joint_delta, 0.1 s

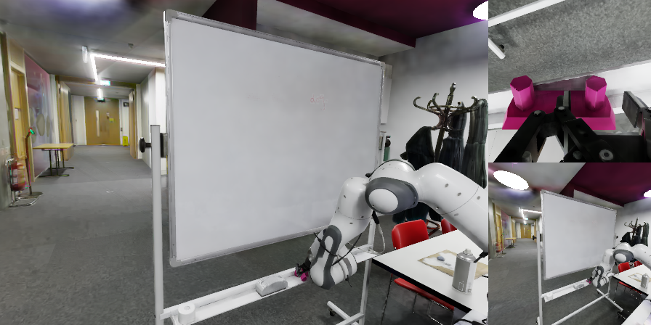R joints 33 53 -20 -119 23 197 20, 654 50 -22, 53 -19 -82, 33 94 0, 61. Camera -128 861 652, 86 -50 -14, -50 -87 4

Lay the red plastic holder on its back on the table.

R492540502543500500505501
